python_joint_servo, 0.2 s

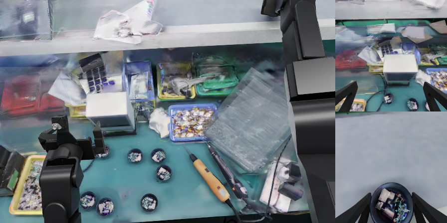R joints -73 16 15 -31 -18 -6 48, 775 -368 488, 80 -18 -57, -21 -98 1, 61. L joints 3 -5 2 121 5 0 -54, 442 228 374, 94 0 -35, 0 -100 -1, 99. Camera 111 13 940, 54 -4 -84, -7 -100 0
right.servo_j([-1.275, 0.283, 0.269, -0.543, -0.318, -0.098, 0.842])
right.gripper.move(0.061)
left.servo_j([0.059, -0.090, 0.034, 2.107, 0.087, 0.007, -0.946])
left.gripper.move(0.099)

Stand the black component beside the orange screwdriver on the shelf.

right.servo_j([-1.278, 0.269, 0.272, -0.523, -0.320, -0.093, 0.832])
right.gripper.move(0.047)
